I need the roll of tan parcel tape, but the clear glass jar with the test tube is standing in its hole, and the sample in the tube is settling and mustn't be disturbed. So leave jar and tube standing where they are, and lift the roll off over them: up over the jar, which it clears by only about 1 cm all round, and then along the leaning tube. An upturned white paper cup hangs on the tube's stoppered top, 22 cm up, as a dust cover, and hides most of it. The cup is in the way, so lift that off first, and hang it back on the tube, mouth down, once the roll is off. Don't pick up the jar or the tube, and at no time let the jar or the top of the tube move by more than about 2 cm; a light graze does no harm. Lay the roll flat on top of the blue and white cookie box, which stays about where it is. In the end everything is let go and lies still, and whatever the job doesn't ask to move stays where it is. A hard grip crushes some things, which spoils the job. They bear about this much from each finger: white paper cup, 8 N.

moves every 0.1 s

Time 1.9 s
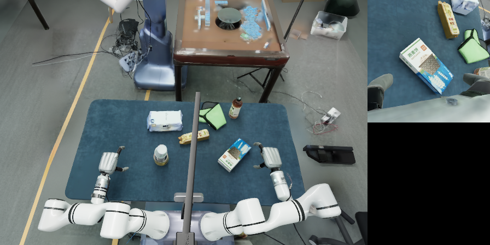C559 R601771362449577537505460592103e627695287 L422778361535580548482456588094e384713285

R494502501499499500491 L502500501500501499500
R489504502499499501491 L504500502499501499500
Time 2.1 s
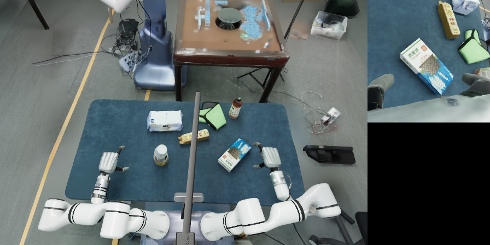C559 R599771363448578536505461592099e627695287 L422778361536580547482456588094e384713285

R477507505497498502500 L508500504498503498500
R469510507496497503500 L512499505498504496500
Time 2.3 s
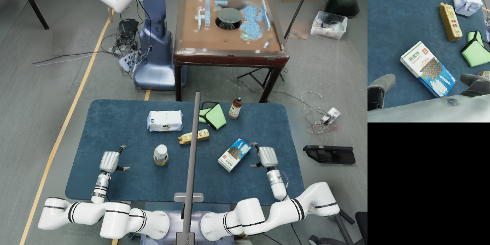C559 R595773364447578533504463593096e627696289 L424778362539580545483458589094e384712286

R474506506497497503500 L509499504498503497500
R475507505497498502500 L509499504498503497500
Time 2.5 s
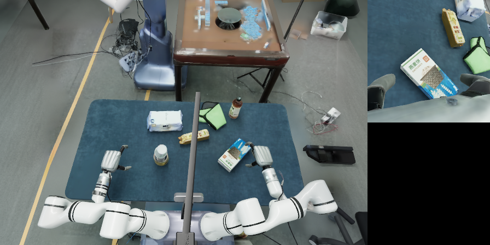C559 R590774365445578531503465594096e626697291 L426778363542580543484460590094e384711287

R470509507497497502500 L510499505498503496500
R462510507496496504500 L512499506497504496500
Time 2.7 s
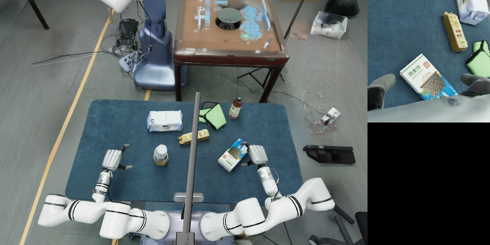C559 R583777367443578528501467594096e626699294 L428778364545579541485462591094e384711289

R478506505497498502500 L507499504498503498500
R478506505497498502500 L508498504499503498500
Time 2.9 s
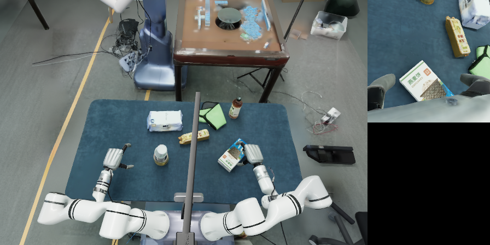C559 R579778368442578525500469595096e625701296 L430777364547579539486463592094e384710290

R472509507497497502500 L511499505498503496500
R462510507496496503500 L513499506498504496500
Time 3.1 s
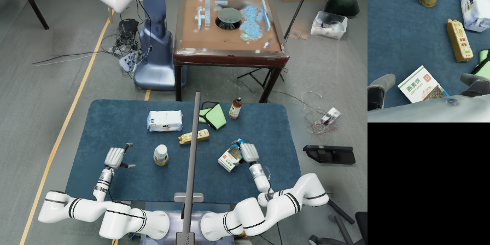C559 R573780369441577522498471596096e624703299 L432777365550578536487465593094e385709291

R478506504497498502500 L507499504499503497500
R477506504497498503500 L507499504499503498500
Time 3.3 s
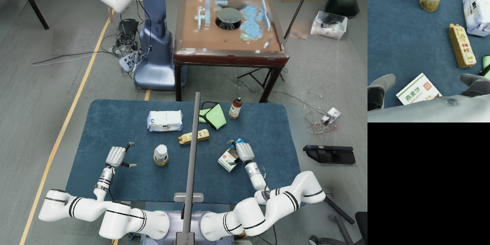C559 R569781370439577520497473596096e623704302 L434777366553578534489466593094e385709293

R472509507497498502500 L509499505498503497500
R463510507496496503500 L513498506497504496500
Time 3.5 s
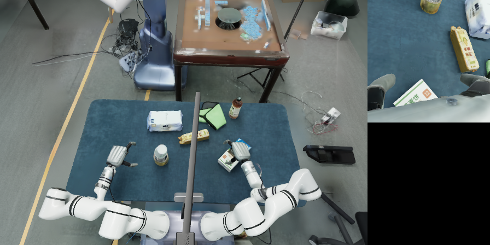C559 R563783372438577517496476597096e621707305 L436777367556577532490468594094e385709294

R477505504497498502500 L508499504498503498500
R478506505498498502500 L508499504499503497500
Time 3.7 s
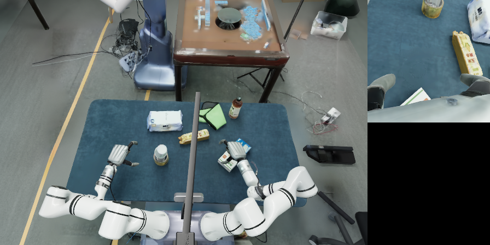C559 R558785373437576514495477597096e620708308 L438777367558576530491470595094e385708295

R472509507497497502500 L510499505498503496500
R464511507496496503500 L513499506498504496500
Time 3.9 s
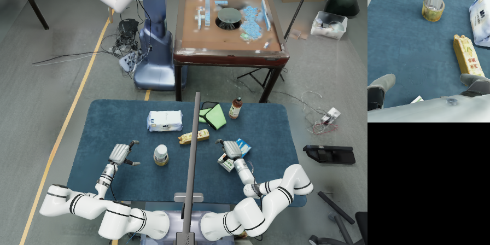C559 R552787374435575511493480598096e617711311 L440777368561575527493472596094e386708297

R478506505497498502500 L508499504499503498500
R478506505497498502500 L507499504499503498500
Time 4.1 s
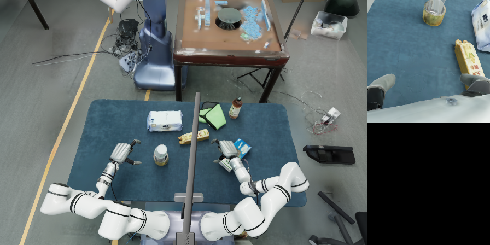C559 R548788375434575508492482598096e615712314 L441776369562574525494473596094e386708298

R472509507497497502500 L510499505497503496500
R463510507496496502500 L512499506497504496500
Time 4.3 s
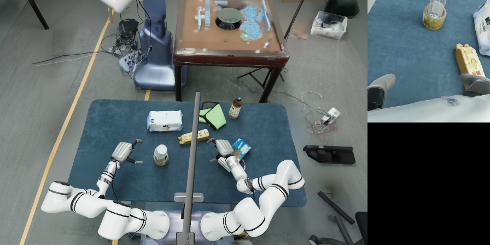C559 R542790377433574505490484598096e612714316 L444776370565572522496475597094e387707299

R478506504498498501500 L507499504499503498500
R477505504498498502500 L507499504499503498500
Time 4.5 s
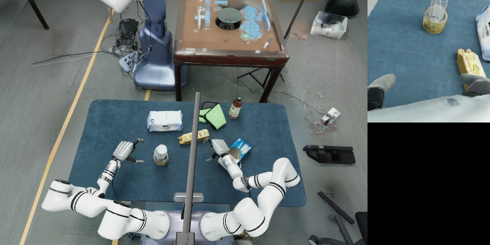C559 R537792378432573503489486598096e609715319 L445776370567572520497476597094e387707301

R472509507496497502500 L510499505498503497500
R463510507496496503500 L513499506498504496500
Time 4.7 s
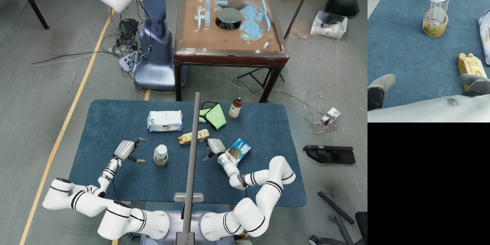C559 R531794379431572499487488598096e606717322 L447776371569570517499478598094e388707302

R478506505498498502500 L508499504499503497500
R478506504497498502500 L508501503499503498500
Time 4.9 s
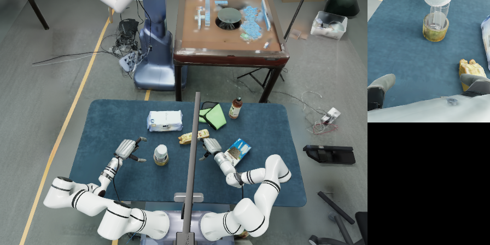C559 R527795380430571497485490598096e603718324 L449776372571569515500479598094e388707303

R472509507496497502500 L511501504498503498500
R463510506496496503500 L514501505498503497500
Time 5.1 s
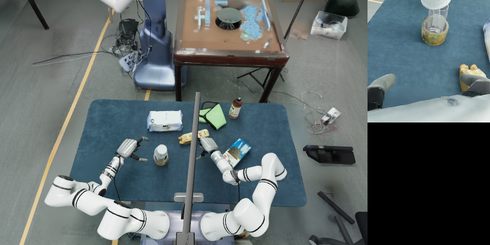C559 R521797382429570494483492598096e600719327 L451776373572568512502480598094e389707305

R478506504498498501500 L509500503
R478506504497498501500 L508503502
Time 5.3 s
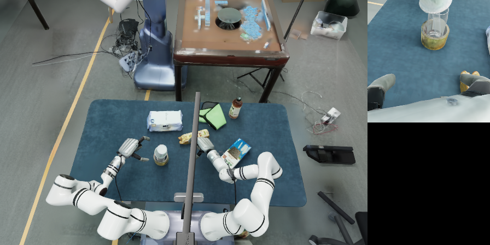C559 R517798382428569492482493598096e597720328 L453776373573567511503481598094e389708305

R471509507496497502500 L511504503500501499500
R463510506496496503500 L514504503
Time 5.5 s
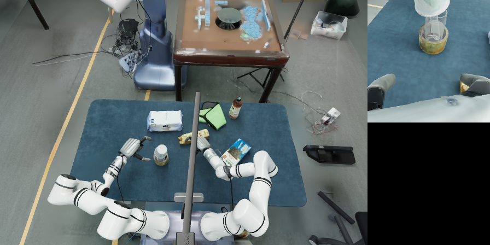C559 R510800385427568488480496598096e592722330 L455777373574567511503481598094e390709306

R465513504497497502500 L512504503
R466515503497497502500 L512505502
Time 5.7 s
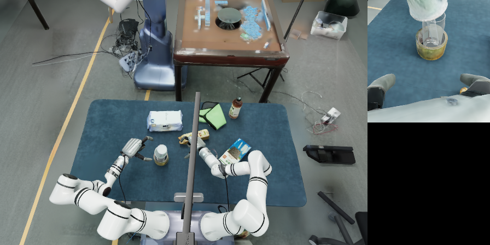C559 R504803386427566485478498597096e587724332 L457778374574567511503481598094e390711307

R469514502497498502500 L511504501
R472516499 L509503500
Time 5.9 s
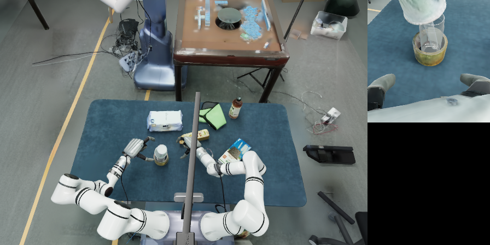C559 R498806386426566483477499597096e582727332 L459779374574567511503481598094e391712307

R474518496499499501500 L506502501
R477517495 L505501501
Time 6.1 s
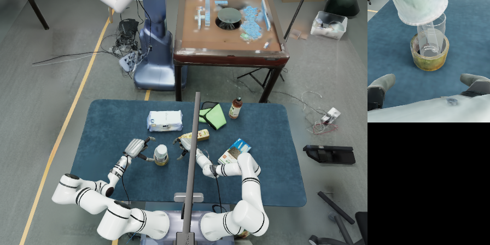C559 R493810386426565482476500597096e577731332 L460780374574567511503481598094e391713308

R486509499 L503500501
R489507498
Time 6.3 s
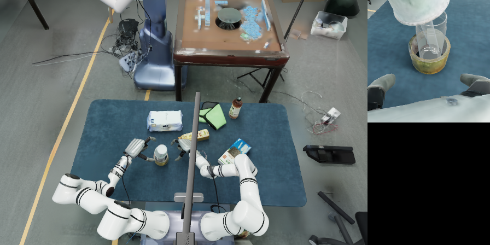C559 R490812385426565482476500597096e574733331 L460780374574567511503481598094e391713308

R489508498
R489509496
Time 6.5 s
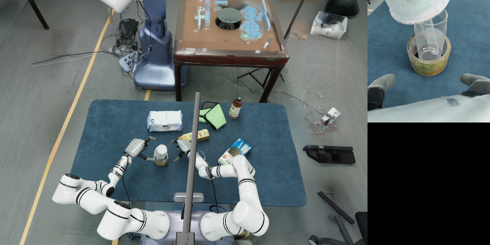C559 R488814385426565482476500597096e572734331 L460780374574567511503481598094e391713308

R491507498
R492506498
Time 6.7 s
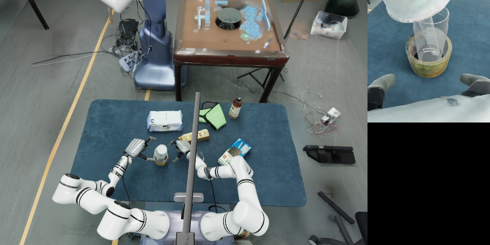C559 R487815385426565482476500597096e571736330 L461780374574567510503481598094e391713308

R493504498
R494504498
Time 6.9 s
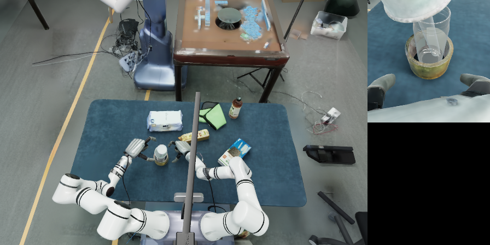C559 R486816384426565482476500597096e569737330 L461780374574567510503481598094e391713308

R494504499
R494504498
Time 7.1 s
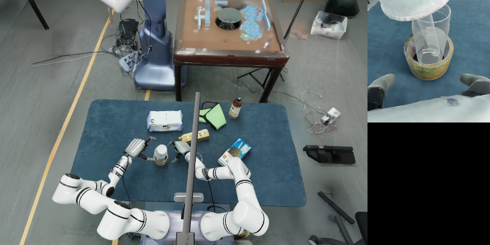C559 R485817384426565482476499597096e568737330 L461780374574566510503481598094e391713308

R495503499e492498501
R497501500e494497502
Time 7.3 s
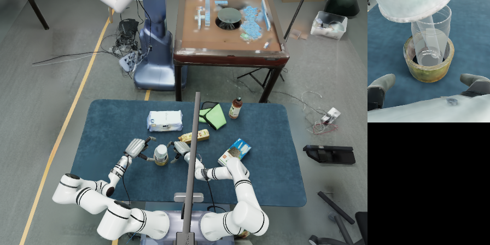C559 R484818384426564482476500597096e567737330 L461780374574566510503481598094e391713308

hold
hold
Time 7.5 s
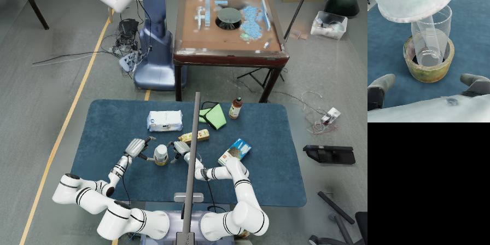C559 R484818384426565482476499597096e567737330 L461780374574566510503481598094e391713308

hold
L504502500499501500489
L507503500499501500489
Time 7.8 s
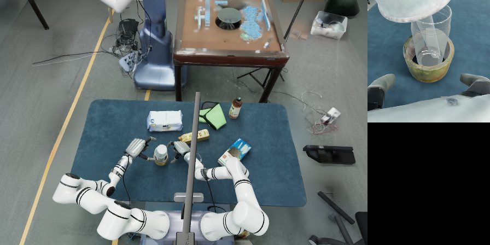C559 R484818384426565482476499597096e567737330 L462780374574567510504481598088e392714308

L513505501500500500495
L516507502
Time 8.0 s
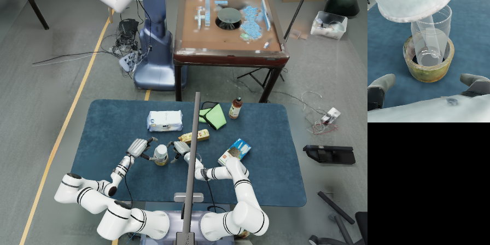C559 R484818384426565482476499597096e566737330 L464781374574567510504481598085e392715309

L517506501
L514506501
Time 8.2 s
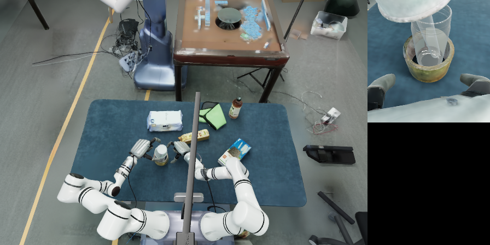C559 R484818384426565482476499597096e566737330 L468783375574567510504481598085e394718310

L510504501
L507503501
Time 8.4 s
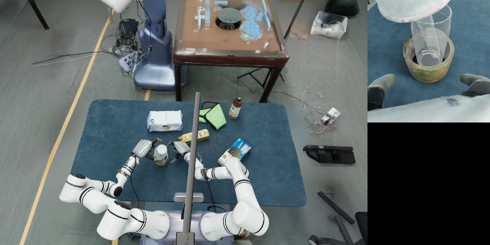C559 R484818384426565482476499597096e566737330 L470783374574567510504481598085e394719310

Re497496503 L502501501500500500474
Re497496503 L500501500500500500474
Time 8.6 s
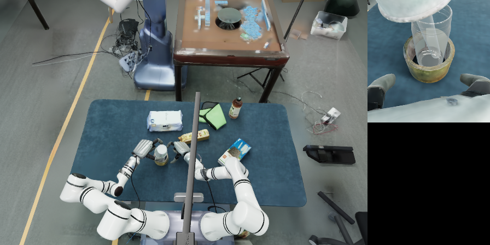C559 R484818384426565482476500597096e566737330 L470783375574566510504481598065e395720310

L499500501500500500490
hold
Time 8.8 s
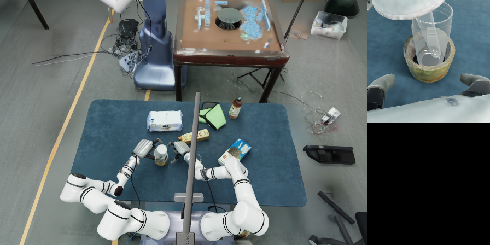C559 R484818384426565482476499597096e566736330 L470783375574566509504481598060e395720310

hold
hold
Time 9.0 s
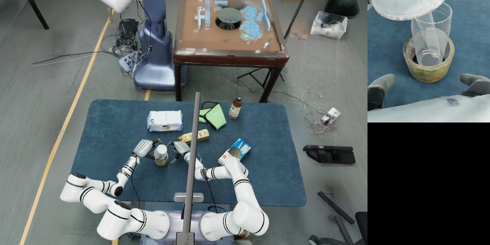C559 R484818384426565482476499597096e566736330 L470783375574566509504481598060e395720311

hold
hold
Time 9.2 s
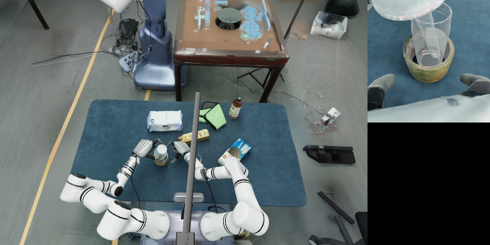C559 R484818384426565482476499597096e566736330 L470783375574566509504481598060e395720311

hold
L500497499
